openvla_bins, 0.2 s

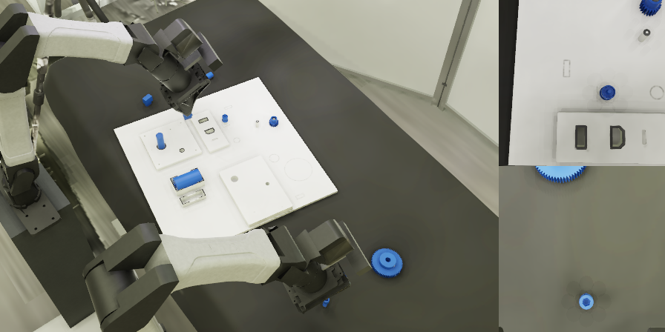R 104 247 1104, 39 37 84, 40 75 -52, 29. L -145 -126 1355, 42 34 84, 45 73 -52, 7. Camera 1098, 0 -58 -81

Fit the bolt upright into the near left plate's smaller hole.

127 131 131 128 127 128 98 128 128 128 128 128 128 0
